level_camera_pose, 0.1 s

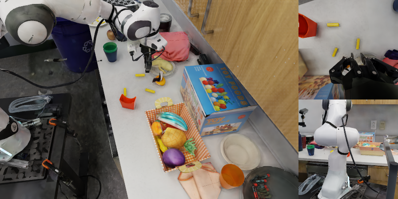R -13 733 793, -5 100 -2, -9 2 100, 32. Camera 800, 0 78 62, 100 0 0
R497683448495600498491502600032

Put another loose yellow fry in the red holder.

R495683451492600499488500599032
